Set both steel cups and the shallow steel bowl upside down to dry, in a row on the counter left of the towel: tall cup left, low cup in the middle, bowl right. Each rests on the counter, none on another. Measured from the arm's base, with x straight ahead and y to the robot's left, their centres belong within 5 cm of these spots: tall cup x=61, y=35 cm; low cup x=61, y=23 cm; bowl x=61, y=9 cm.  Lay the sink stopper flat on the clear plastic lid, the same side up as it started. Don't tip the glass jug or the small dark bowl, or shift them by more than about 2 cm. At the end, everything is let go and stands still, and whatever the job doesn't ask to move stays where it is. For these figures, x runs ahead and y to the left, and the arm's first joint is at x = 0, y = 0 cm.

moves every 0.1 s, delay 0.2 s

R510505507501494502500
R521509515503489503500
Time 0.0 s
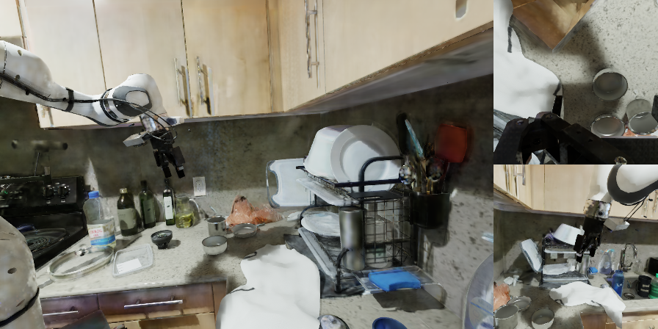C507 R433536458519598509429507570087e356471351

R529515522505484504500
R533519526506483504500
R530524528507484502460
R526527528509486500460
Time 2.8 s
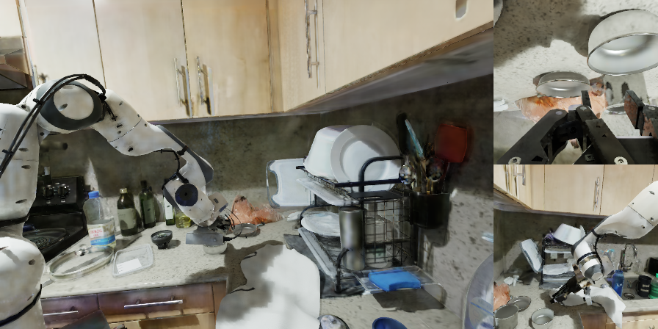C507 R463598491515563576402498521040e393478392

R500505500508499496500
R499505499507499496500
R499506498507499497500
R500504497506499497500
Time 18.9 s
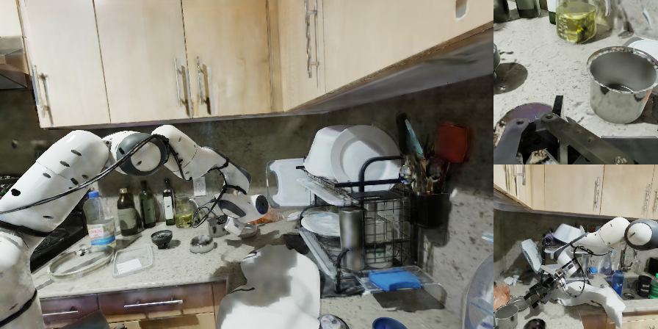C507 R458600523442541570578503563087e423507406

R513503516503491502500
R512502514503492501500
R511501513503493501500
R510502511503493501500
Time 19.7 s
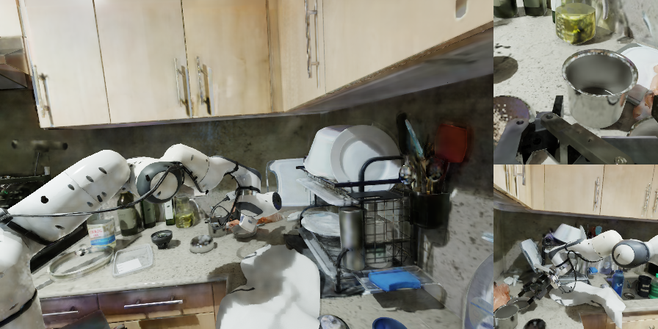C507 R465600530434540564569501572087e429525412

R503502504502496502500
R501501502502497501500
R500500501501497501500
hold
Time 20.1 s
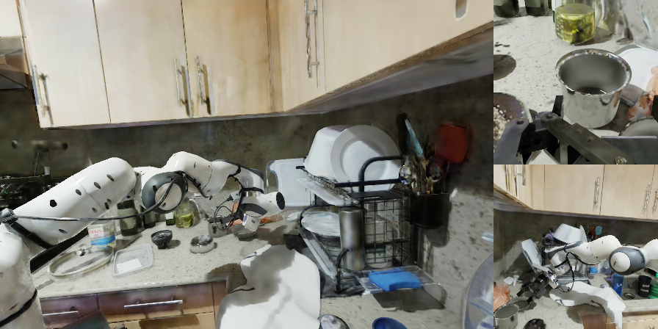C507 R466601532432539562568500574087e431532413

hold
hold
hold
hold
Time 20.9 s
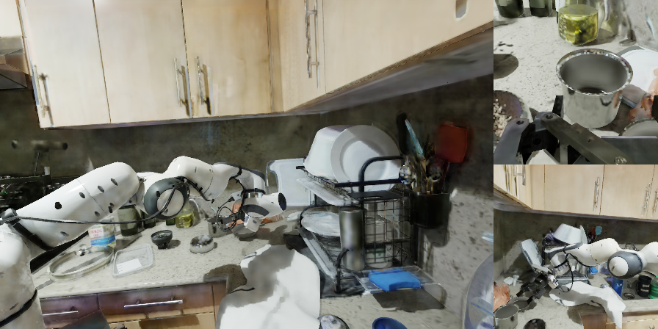C507 R466601532430538560565500576087e431536414

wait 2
R495510503501501501500
R491520505502501502500
R487528508503501503500
R486531510504501503500
R490526510505501502500
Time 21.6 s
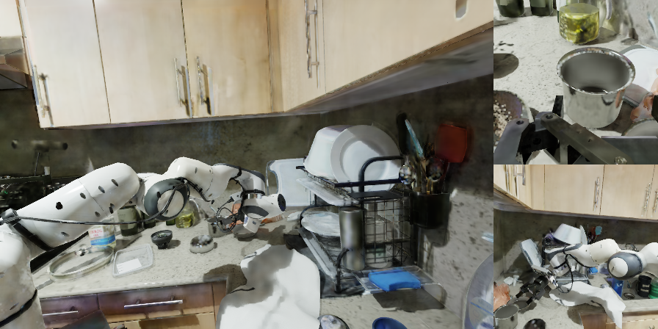C507 R465603532429537560565502576087e431537414

R492518513506502501500
R494511515506502500500
R495507516506502499500
R498504514505502499500
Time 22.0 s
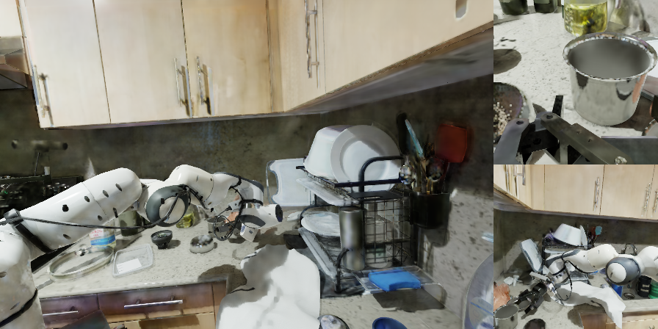C507 R460611533427534559564504577087e431541416

R498503514505503498500
R499502514505503498500
R498502514504503499500
R496502513504503499500
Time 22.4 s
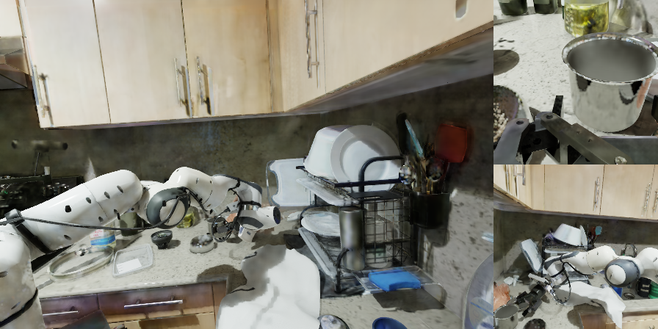C507 R458612535427534559564504577087e430543417

R497502513504503499500
R499502511504503499500
R501502509504503499500
R502501508504503499500
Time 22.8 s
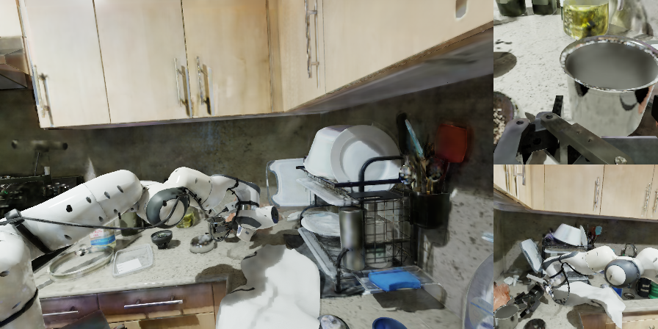C507 R456612537427534559564503577087e429543417

R503501507504503499500
R502501505503502499500
R501501502
hold
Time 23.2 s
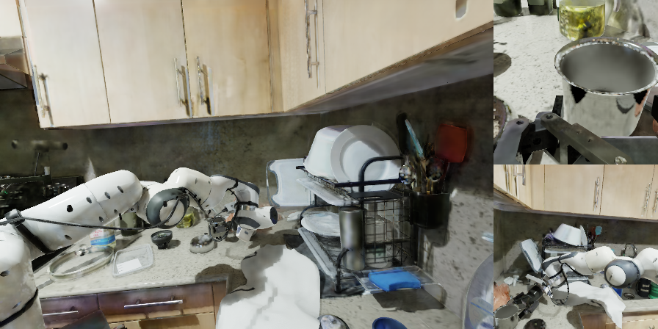C507 R456613539428533561565502576087e429543418

hold
R500499498
hold
hold
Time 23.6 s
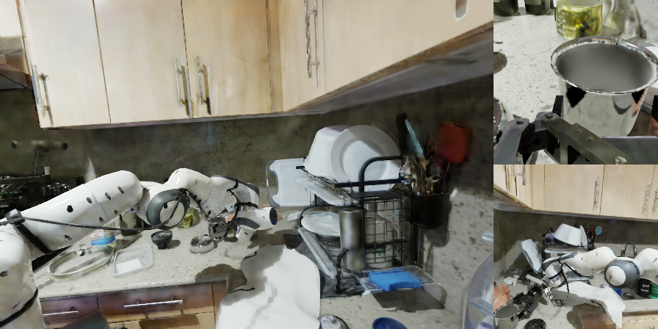C507 R457613540429532562566500575087e429543418

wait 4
R497498501
R495498503
R493498505
R492498507
R493499506
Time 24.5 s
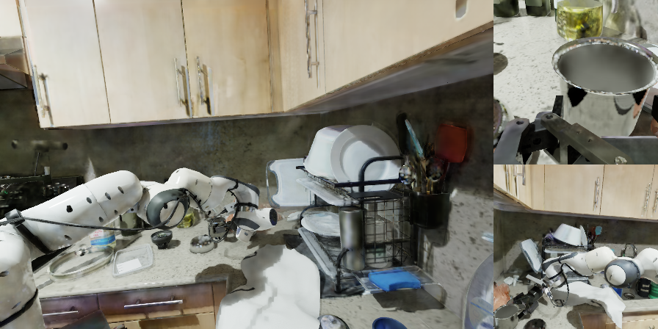C507 R456613540429532562566500575087e429543418

R493499506
R493500505
R495500505
R496500504
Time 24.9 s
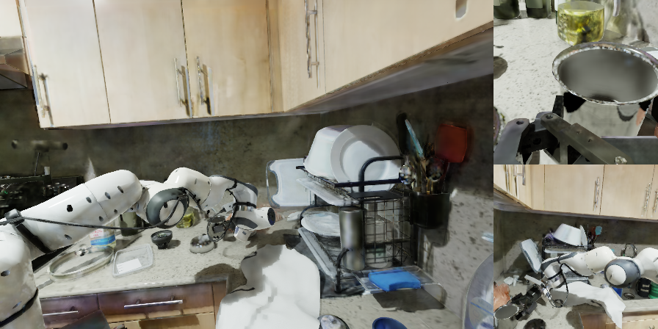C507 R454612541428532562565500576087e428543418

R498500503
R499500503
R499500503
R499500503
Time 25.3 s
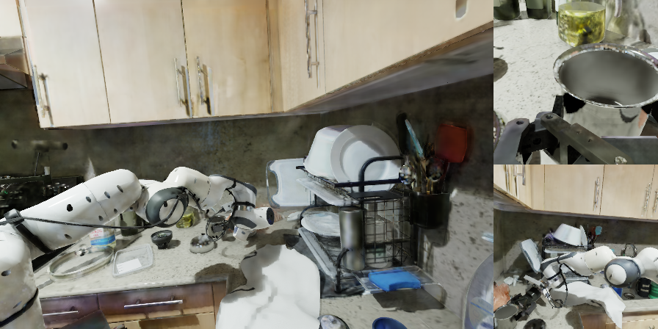C507 R453612542428532562565501576087e428542419

R499500502
hold
hold
hold
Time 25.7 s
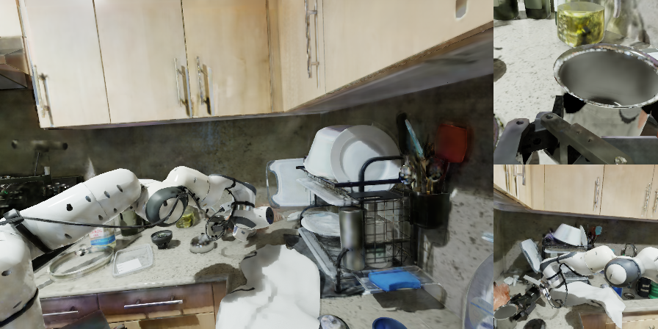C507 R453612542429532562566500575087e428542419

hold
hold
R501501499500500500460
R501501500500500500460
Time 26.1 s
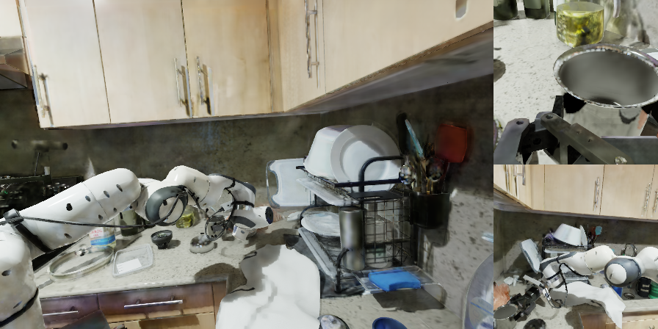C507 R453612542429532562566500575087e428541419

R500501500500500500460
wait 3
R499493497
R499485495
R498475494501499498490
R498466493503498496490
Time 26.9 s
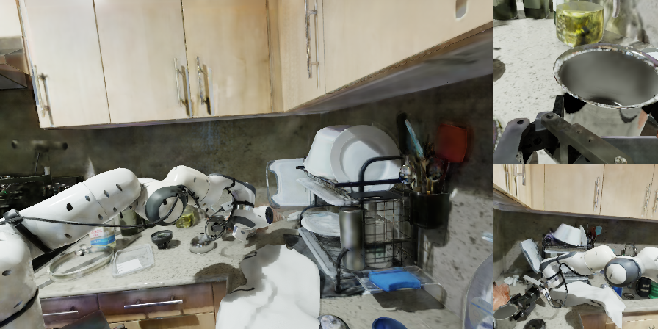C507 R453612542429532563566500575087e428540419

R497459494506497492490
R497457494508496489490
R497468495506497491490
R496481495503498494490
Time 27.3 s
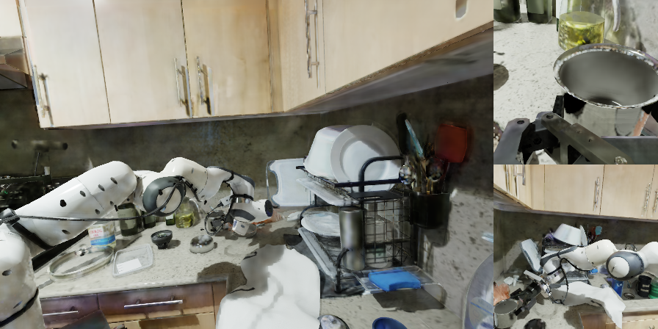C507 R453604542429534563564494576087e427534418

R496493495501498497490
R497500496
R498501497
R498500498
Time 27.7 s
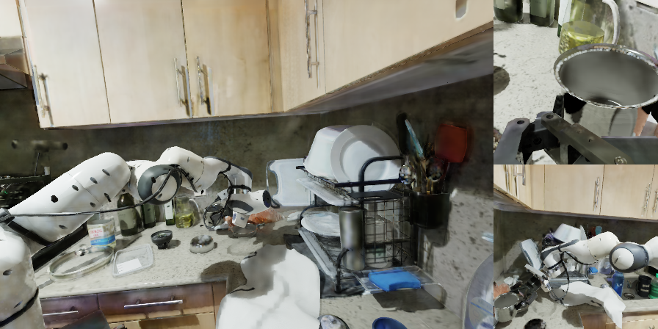C507 R453597541431536563562486577087e425527417

R499498499
R499498500
R499498500
R499498500
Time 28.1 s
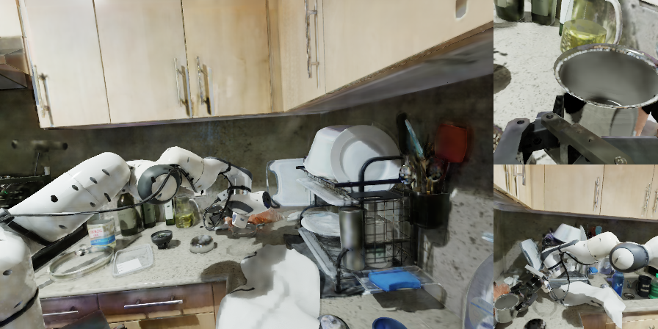C507 R452598541430536562562486577087e425526417

hold
hold
hold
hold
hold
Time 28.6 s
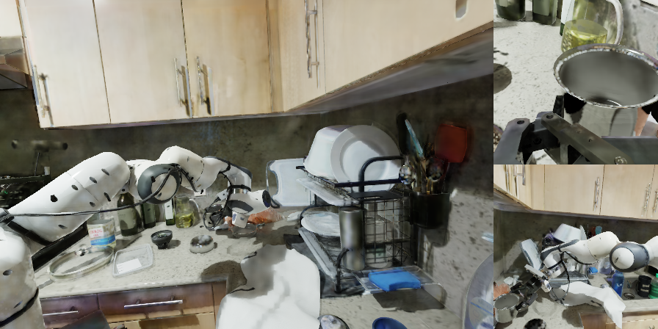C507 R452598540430536562561486578087e425526417

R501500500515493488490
R501500499530485475490
R502500499542479464490
R502500500547477459490
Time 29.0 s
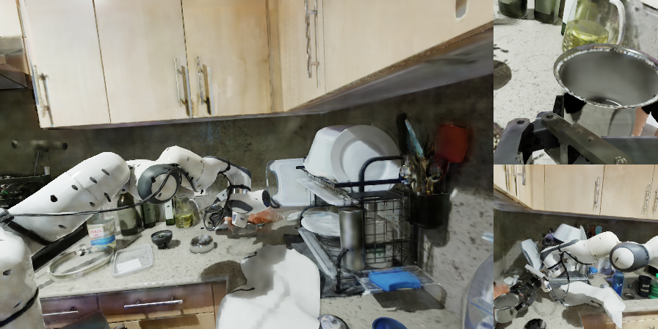C507 R452597541430536562557477579087e425526417

R502501500549476457490
R502501501550476456490
R502502500551476456490
R502502500551475456490e508501492
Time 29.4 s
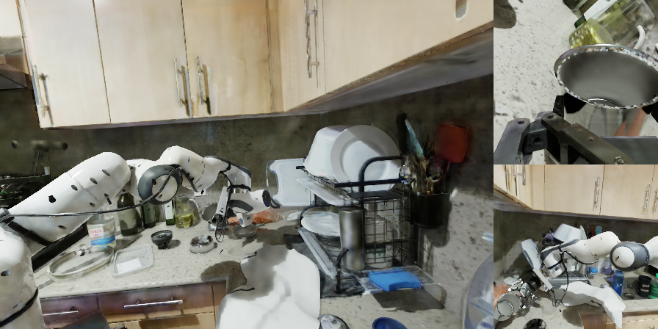C507 R452597540430536561519426564087e426526416

R502503500551475455490
R503502500551476456490
R504503501552476456490
R504505501552476456490
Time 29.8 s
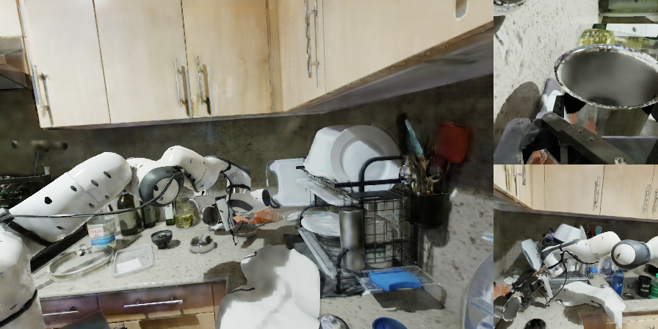C507 R451596540429536561467407517087e428526414

R489505501541480463490
R474505501530486471490
R462505500521490476490
R455503497517491477490
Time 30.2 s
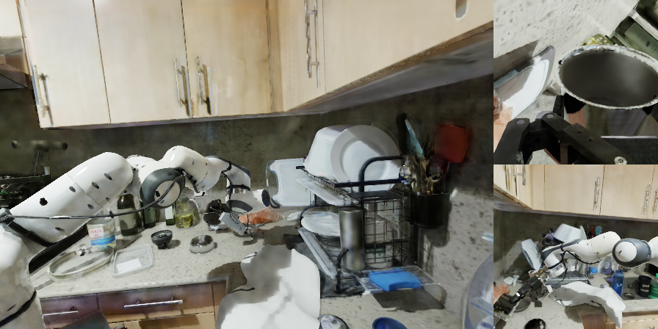C507 R450596541429535561435432465087e428525413

R453502494514492478490
R454502492513492478490
R455505491513493479490
R457507491514493479490
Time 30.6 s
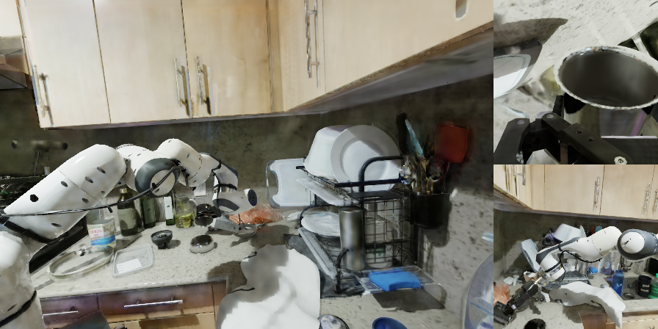C507 R436598542431539560428455447087e425517412

R458508491514493480490
R459509492514493480490
R463509493513494482490
R467509495512494483490
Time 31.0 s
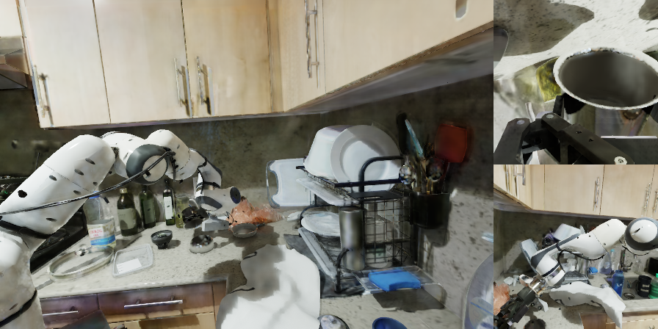C507 R421600541433545559428478435087e419508411

R479512496509497487490
R490515497506499491490
R502516496503501494490
R511516495501502495490
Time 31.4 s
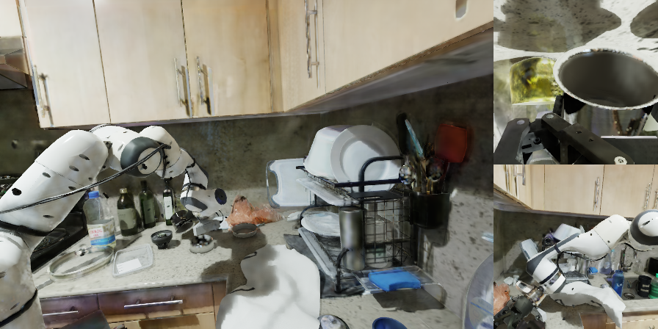C507 R410604540436549558431495428087e415504411

R518515493498502494490
R522514490497502493490
R522514489496501492490
R522516487495501492490
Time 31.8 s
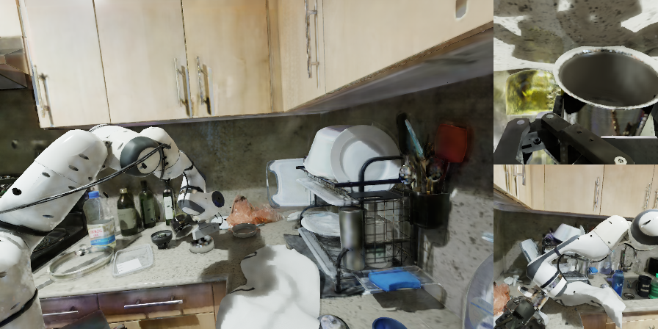C507 R410608537438552558431498428087e415504411

R520518487494501493490
R516517490495502494490
R513517491495502495490
R512517492495503495490
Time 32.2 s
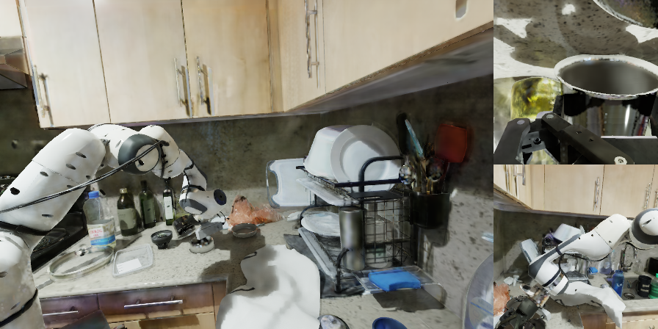C507 R414610535440556556432500427086e415503411

R511517493494502495490
R511518492494502495490
R511518492494502495490
R509517494495502496490
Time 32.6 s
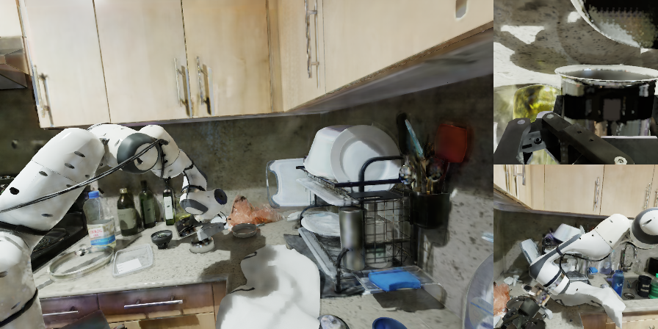C507 R416611533441559555432500427086e414502410

R507515495496502497490
R506512497496502498490
R506510498497502498514
R505509499497502498500
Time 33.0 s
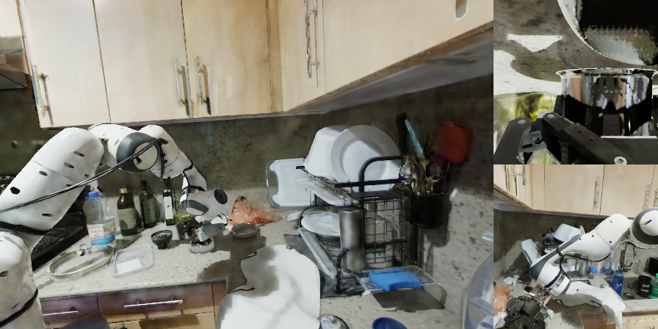C507 R417613531443562554432500427085e414502411

R505509500497502498500
R504507500498502499500
R503502502
R503500503
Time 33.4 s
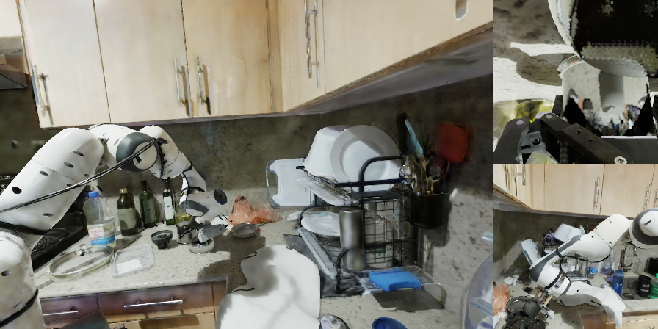C507 R418615531444564553431500428088e413502411

R502499503
R502499503
R501498503
R501498503
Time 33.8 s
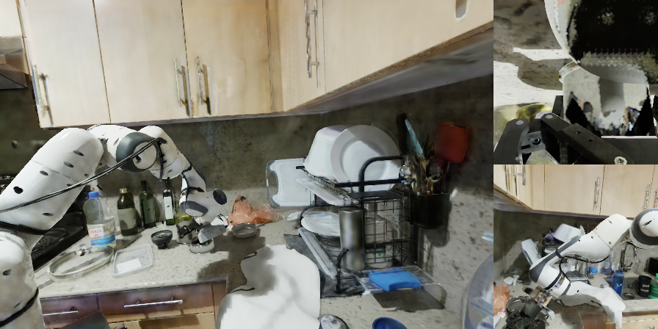C507 R419616530445565553430499428088e413502412

R501498503
R501499503
R500499502
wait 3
R508491494
R516482486
R522474479
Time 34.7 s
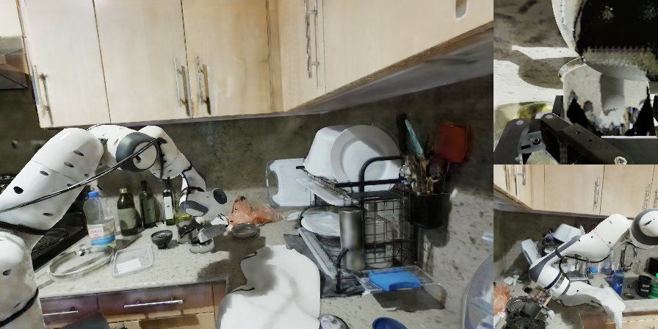C507 R419616531445564553430500428088e413502411

R525466473500500501500
R525461475499502500500
R524459479498504500500
R523464483498506499500
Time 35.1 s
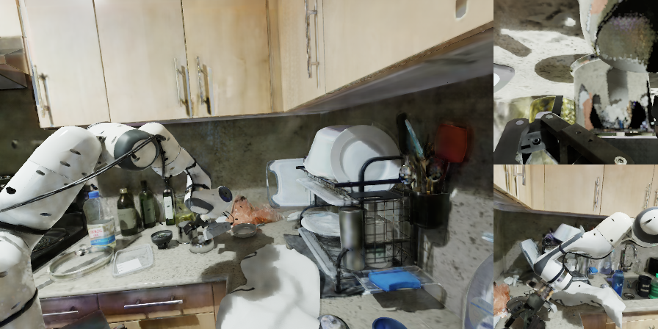C507 R427610529446563556428500430088e414500408

R523469487497507499500
R527479489497508500460
R533487491497509500460
R539494494498510500460
